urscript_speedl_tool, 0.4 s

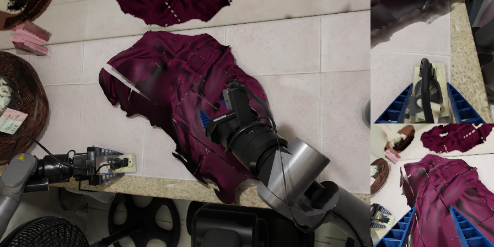R -179 702 99, -63 56 53, 77 50 39, 59. L -537 855 -47, 79 61 7, 9 1 -100, 58. Camera 866, -34 94 9, 94 34 0

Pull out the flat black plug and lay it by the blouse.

speedl(in_tool([-0.094, -0.272, 0.214, 0.58, -0.24, -0.65]), a=5) # right
rq_move(106) # right
speedl(in_tool([0.000, 0.000, 0.000, 0.00, 0.00, 0.00]), a=5) # left
rq_move(153) # left
